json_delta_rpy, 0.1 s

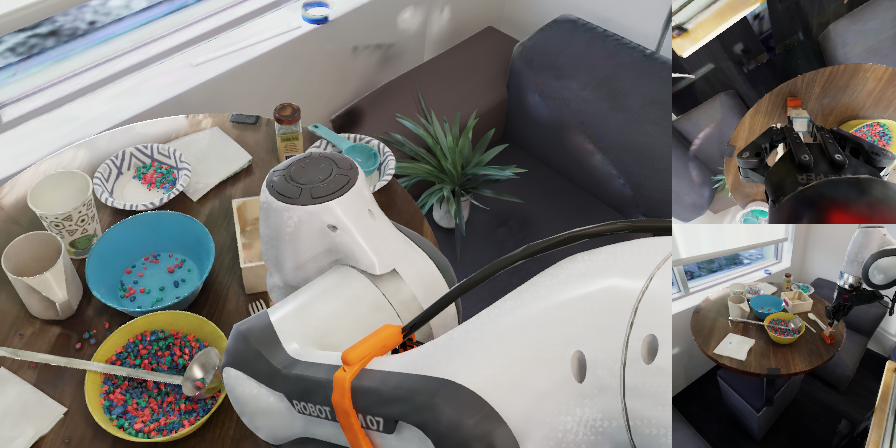R 425 -22 96, 0 1 -100, 47 89 1, 29. Camera 130 184 787, 53 -41 -74, -63 -78 -2

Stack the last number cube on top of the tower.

{"arm": {"position": {"x": 0.2, "y": -0.5, "z": -0.2}, "grip": 0.00}}
